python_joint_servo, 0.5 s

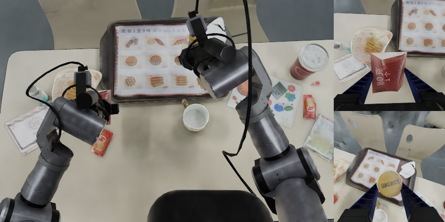R joints -51 -14 17 -86 -21 79 -79, 562 -52 197, 60 26 -75, 39 -92 0, 54. L joints -23 30 -13 -113 22 97 55, 410 236 109, 39 4 -92, 10 -100 0, 86. Camera 138 24 1134, 25 0 -97, -1 -100 0
right.servo_j([-0.884, -0.248, 0.293, -1.506, -0.367, 1.387, -1.380])
right.gripper.move(0.054)
left.servo_j([-0.395, 0.530, -0.233, -1.966, 0.379, 1.688, 0.965])
left.gripper.move(0.086)

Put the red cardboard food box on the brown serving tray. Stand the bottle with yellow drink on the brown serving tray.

right.servo_j([-1.145, -0.167, 0.374, -0.804, -0.411, 0.965, -1.390])
right.gripper.move(0.044)
left.servo_j([-0.829, 0.390, -0.375, -1.317, 0.442, 1.440, 1.171])
left.gripper.move(0.075)
